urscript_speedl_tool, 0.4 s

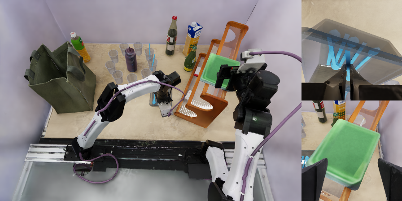R 311 522 391, 5 24 97, 100 -9 -3, 90. L 56 851 470, 7 99 7, -96 9 -28, 5. Camera 890, 0 89 46, 100 0 0

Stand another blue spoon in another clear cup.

speedl(in_tool([0.000, 0.000, 0.000, 0.00, 0.00, 0.00]), a=5) # right
rq_move(0) # right
speedl(in_tool([-0.006, -0.010, -0.044, 0.08, -0.03, 0.00]), a=5) # left
rq_move(255) # left
